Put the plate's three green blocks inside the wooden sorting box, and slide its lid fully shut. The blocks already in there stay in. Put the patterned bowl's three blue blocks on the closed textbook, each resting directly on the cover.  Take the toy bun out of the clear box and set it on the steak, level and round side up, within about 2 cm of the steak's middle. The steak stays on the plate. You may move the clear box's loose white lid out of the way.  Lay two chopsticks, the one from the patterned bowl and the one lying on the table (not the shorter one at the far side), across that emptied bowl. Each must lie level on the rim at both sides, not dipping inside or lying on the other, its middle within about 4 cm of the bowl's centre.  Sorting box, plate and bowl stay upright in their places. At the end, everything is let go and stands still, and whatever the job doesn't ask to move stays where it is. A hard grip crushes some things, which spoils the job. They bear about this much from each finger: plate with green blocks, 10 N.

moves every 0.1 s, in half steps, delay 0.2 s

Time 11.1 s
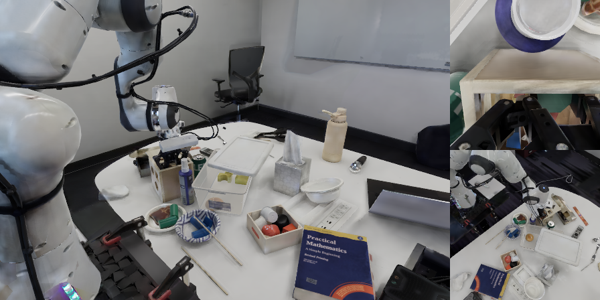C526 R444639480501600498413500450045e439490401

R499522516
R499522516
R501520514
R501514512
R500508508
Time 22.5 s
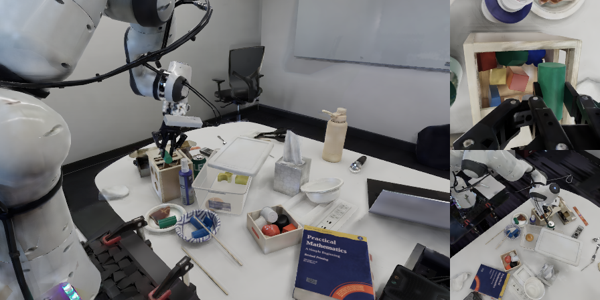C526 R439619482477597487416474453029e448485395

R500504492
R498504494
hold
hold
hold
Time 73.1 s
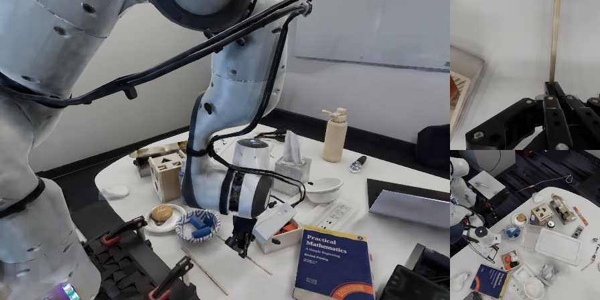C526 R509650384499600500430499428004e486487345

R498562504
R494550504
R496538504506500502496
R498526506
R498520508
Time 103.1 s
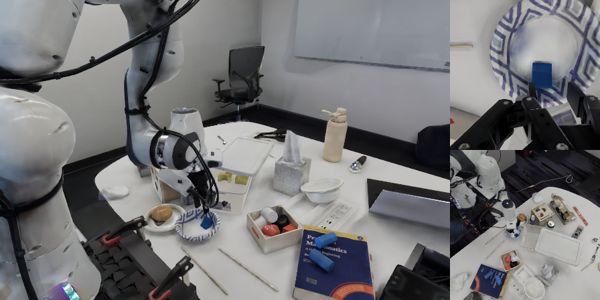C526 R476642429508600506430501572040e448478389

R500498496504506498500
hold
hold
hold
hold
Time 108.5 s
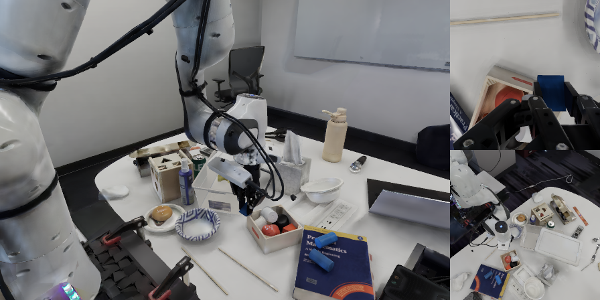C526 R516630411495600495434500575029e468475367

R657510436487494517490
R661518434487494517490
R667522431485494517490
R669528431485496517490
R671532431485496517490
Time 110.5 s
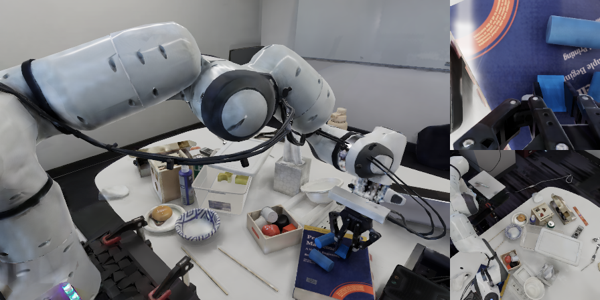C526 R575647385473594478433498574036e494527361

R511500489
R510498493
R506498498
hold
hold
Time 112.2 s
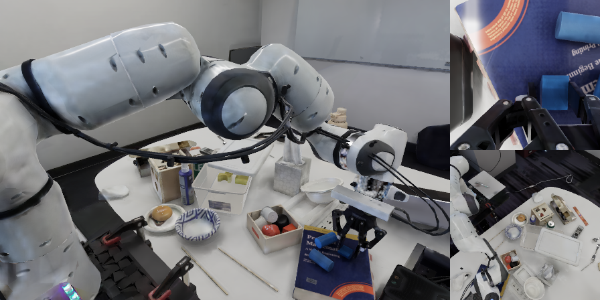C526 R580643385477595477431502573040e494524362

R374448503512446505486
R339476492512434505500
R298496477512428505500
R254518461511424511500
R217538447509424516500
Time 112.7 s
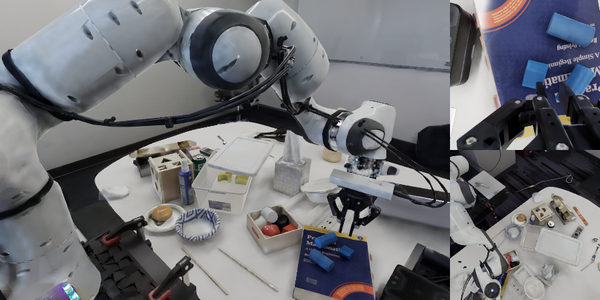C526 R576632391491598481413501549022e490504361

R186554434507422522500
R176556431505422522500
R186546434507422520500
R219524449513422513500
R266498466518424505500
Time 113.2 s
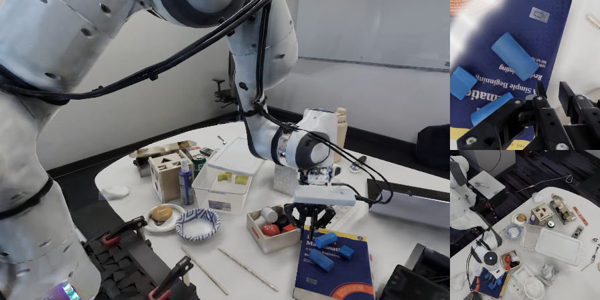C526 R538641386495598483400496503022e482486358

R296484475520424501500
R310480476520426499500
R323484479518430499500
R331486485516434499500
R367486491512448499500
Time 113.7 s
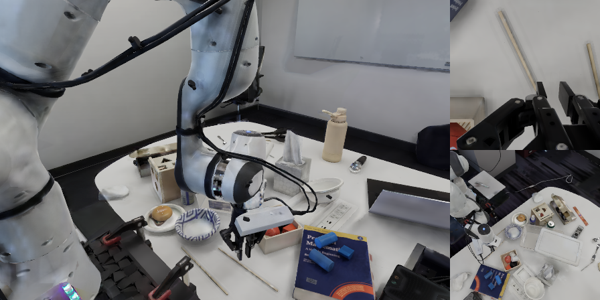C526 R501646381499600494410496456022e475479361

R400486497508460500500
R440490501506476500500
R466494498504486502500
R482496495502492502500
R488496495
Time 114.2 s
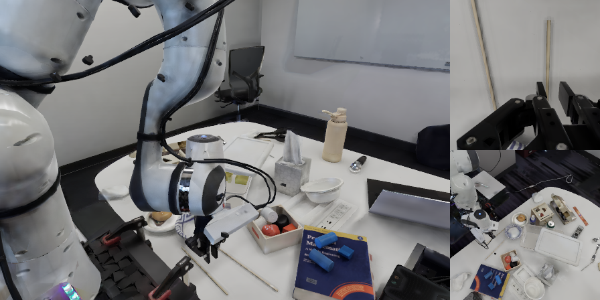C526 R484645381501600499423500436022e467478373

R486494497
R484496499
R486496499
R490496499
R494496500
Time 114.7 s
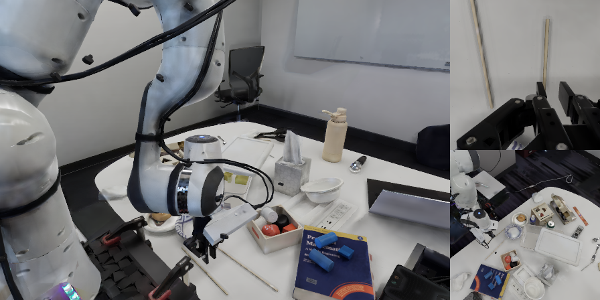C526 R483645380500600499424500435022e466478374

R498496500
hold
R502496500
R502496500
R502496500
R502496500
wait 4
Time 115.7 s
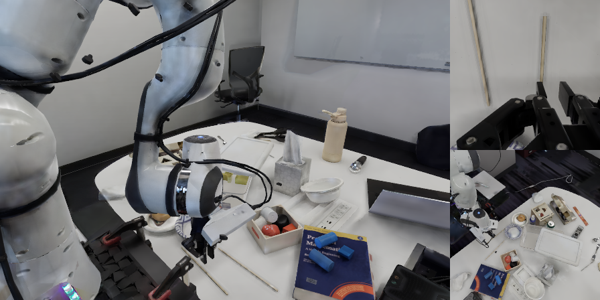C526 R483644380500600500425500434022e466478374

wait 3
R500526504
R500552508
R500576508
R503596510
R504598506
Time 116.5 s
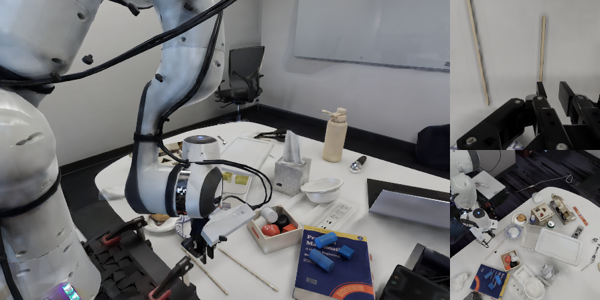C526 R482646380499600500425500434022e467481375

R504594504
R506574502
R508556502
R510540503
R512530503
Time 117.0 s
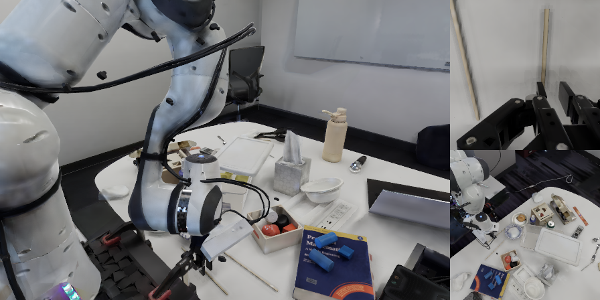C526 R481657380498600500425499434022e470492383

R510524503
R508522504
R508522504e501522514
R508522504e501522514
R502520504500500498478
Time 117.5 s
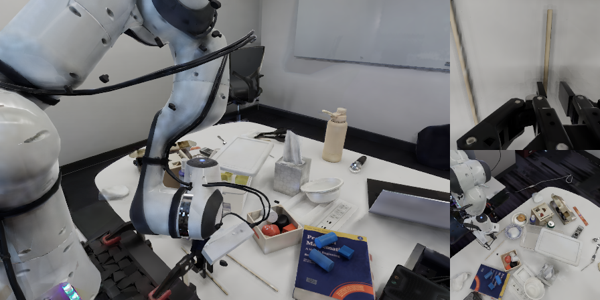C526 R482659380499600500424499435022e471494384

R496516506500498500478
R496510504500498500482
R500504504500500500491
R502502504
R500502504
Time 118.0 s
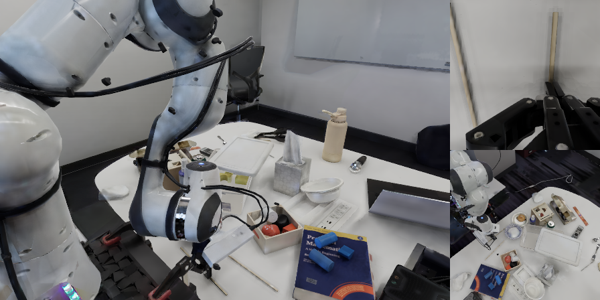C526 R482661380500600499425500434004e470496386

R500502504
R500502504
R500502504
R500502504
R500502504
R500502504
R500502504
R500502504
R500502504
R500502504
R500502504
R500502504
R500502504
R498480502
R496458500
R496418500
R492380496
R490350497
R490334497
R490362547498496502496
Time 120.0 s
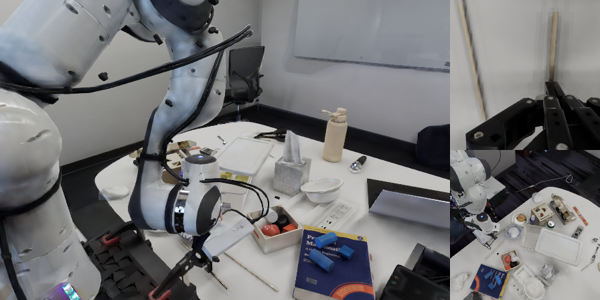C526 R483653382501600500425501434004e468488381

R491394593498492500496
R491440631498490500496
R490478651496492498496
R494510655496496498496
R498532652494498498496
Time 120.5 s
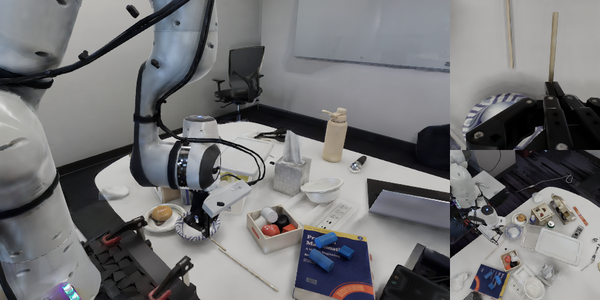C526 R480637402500600502429501429004e464473369

R504560612
R510580576494504500496
R512574529494506500496
R514560499494506500496
R517538489496506498496
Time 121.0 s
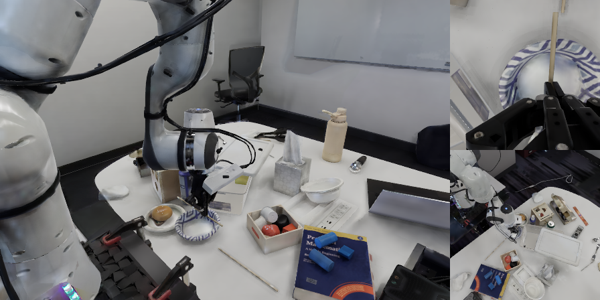C526 R477645424499600502432501427004e464480378

R518518491498506496496
R518504493498504496496
R516498495498504494496
R514496493498504496496
R514496493498504496496
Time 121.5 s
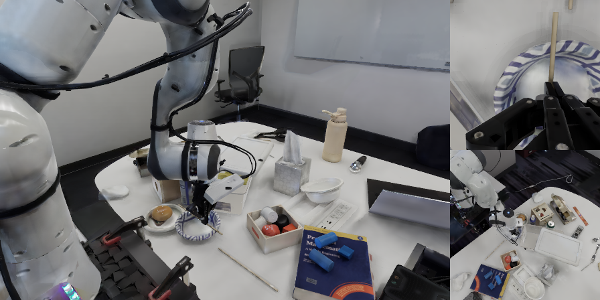C526 R478651424498600500431499427004e467486382

R514496493500504496520
R514496493500504496520
R514496493498504496518
R512496495498504496509
R508494496
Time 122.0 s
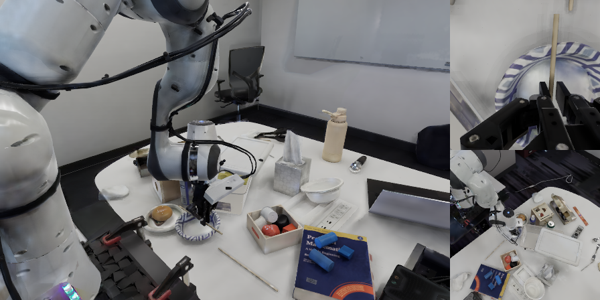C526 R479652423499600500431499428023e466486382

R506496496
R502496496
R502494498
R500494498
R500494498
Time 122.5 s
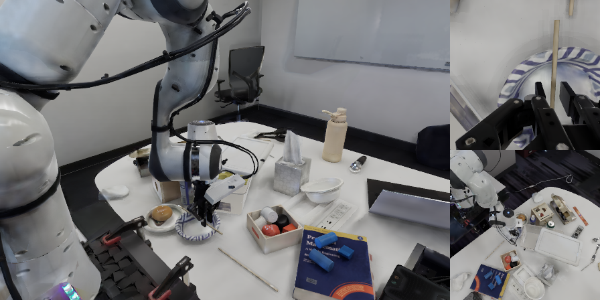C526 R479652423500600500430500429024e466486382

R500494498
R500494498
R500496498
R500496498
R498498496
R498498496
R498498496
hold
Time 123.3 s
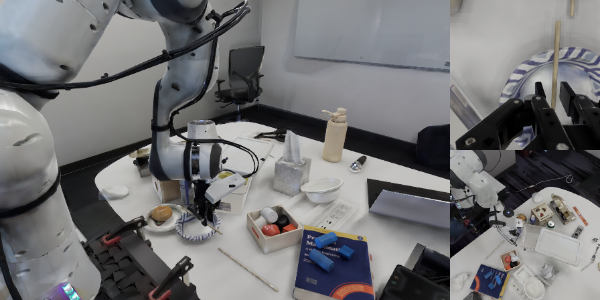C526 R480651423500600500430500429024e466486382

hold
hold
hold
hold
hold
hold
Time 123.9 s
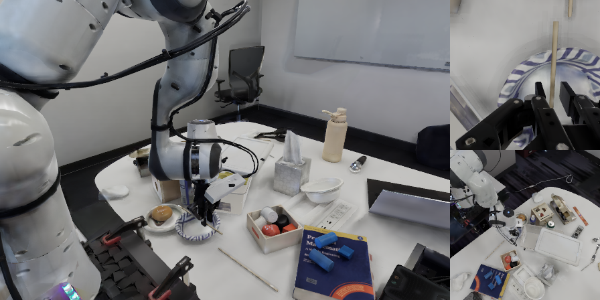C526 R480651423500600499430500429024e466484381

R498478498
R496454494
R518434469
R539422444
R575444406
R600472379
R609498362502494504500
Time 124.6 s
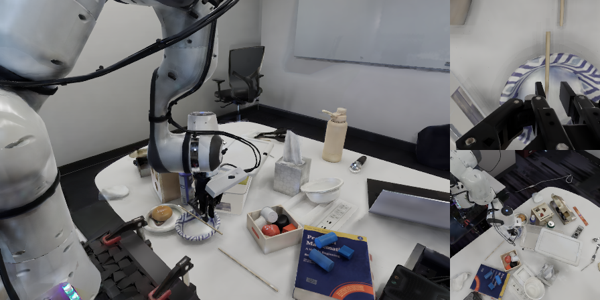C526 R484642417501600499428500430024e467479374

R609514358502494504500
R605520366504492502500
R602524377504492502500
R577524412506492502500
R559524441506492502500
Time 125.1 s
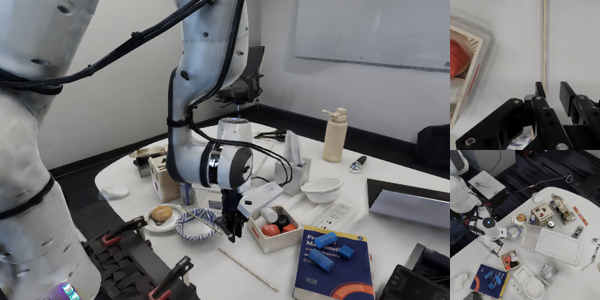C526 R505641389501600497428499431024e474476357

R535522480506492502500
R518522505506492502500
R509520520506494502500
R509518520506494502500
R509518516504494500500
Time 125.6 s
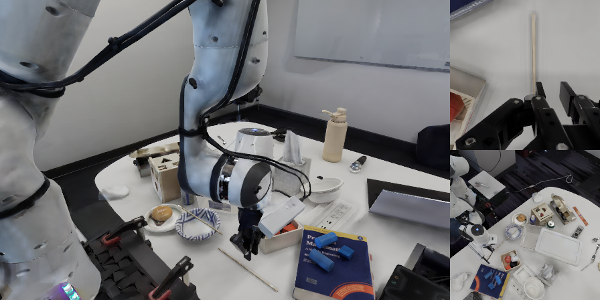C526 R511642380500600498428499430024e478477349

R511518513504494500500
R511518511504496500500
R507514510
R504508508
R502502504
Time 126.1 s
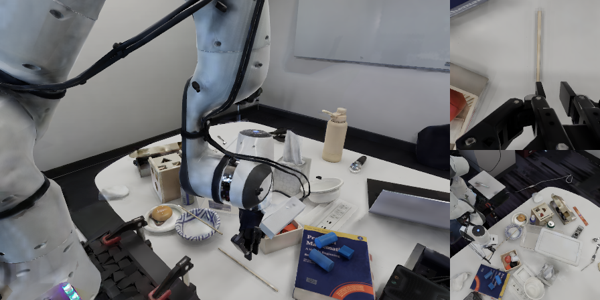C526 R512644381500600499430499429024e479478350

hold
R500496498
R500496498
R500496496
R498496496
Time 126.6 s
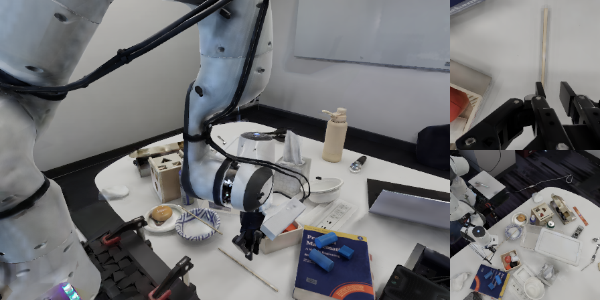C526 R513644382500600500430500428024e480480350

R498496496
R498496496
R498496496
R498496496
R498496496
R498496498
R498496498
R498496498
R500496498
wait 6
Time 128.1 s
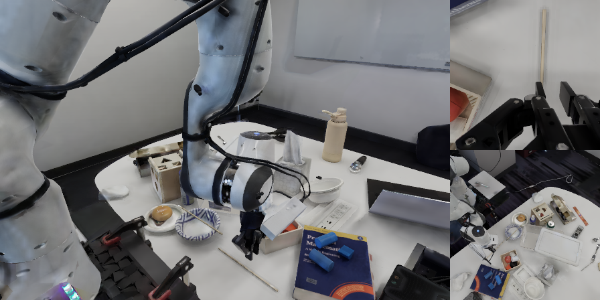C526 R513644382500600500430500428024e481480350

R506526498500498502500
R512552497
R514574497
R514594501
R508596506
R504590508
R505570510
R507552512
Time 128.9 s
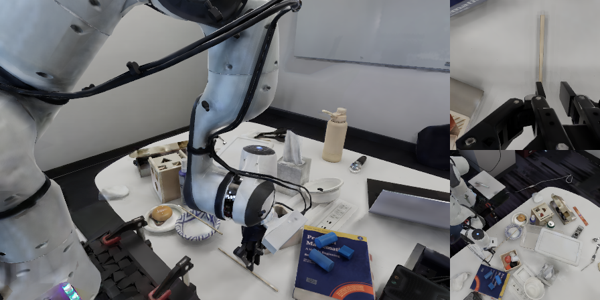C526 R513654379499600500430499429024e484486352

R509538512
R509528510
R507524510
R507522510
R505522510
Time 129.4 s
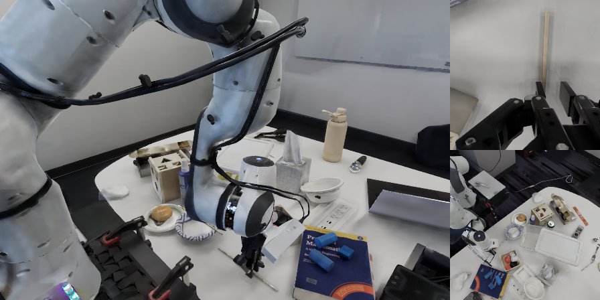C526 R513658380499600500431499428024e487492355

R504522508
R504522508500500498476
R502520508500500498476
R502514506500500500480
R500508504500500500490
R502504502
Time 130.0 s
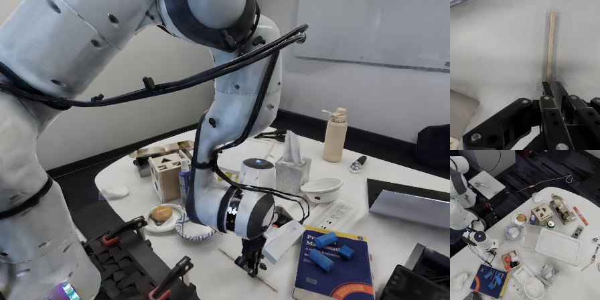C526 R513660380500600500431500427003e487493357

hold
hold
hold
hold
hold
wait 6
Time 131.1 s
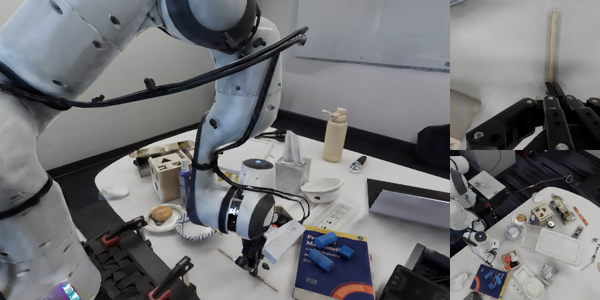C526 R514660381500600500431500427003e486492356

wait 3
R496480498
R494458496
R490418497
R488380495
R461362514
R435358529
R397388559
R368420581494502502497
R351452594492502502497
